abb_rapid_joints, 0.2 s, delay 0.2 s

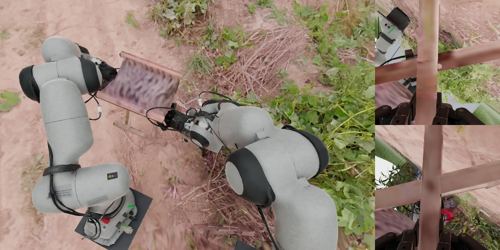R joints 36 42 11 -112 138 122 -28, 419 331 239, 16 98 -13, -78 5 -63, 29. L joints 37 59 10 -77 -53 62 -67, 487 489 238, -5 -98 -17, 79 7 -61, 30. Camera 11 -15 1114, 41 18 -90, 41 -91 0
T_ROB_R: MoveAbsJ [36.2,41.6,11.2,-112.1,137.9,122.3,-27.5], vmax, fine, tool0;
T_ROB_R: g_MoveTo 29.4;
T_ROB_L: MoveAbsJ [37.3,58.7,10.5,-76.7,-53.1,62.4,-66.5], vmax, fine, tool0;
T_ROB_L: g_MoveTo 29.7;

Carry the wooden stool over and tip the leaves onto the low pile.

T_ROB_R: MoveAbsJ [37.4,42.1,10.4,-111.4,139.1,124.3,-30.4], vmax, fine, tool0;
T_ROB_R: g_MoveTo 0.3;
T_ROB_L: MoveAbsJ [38.3,62.3,9.0,-74.6,-53.3,62.2,-63.6], vmax, fine, tool0;
T_ROB_L: g_MoveTo 0.3;
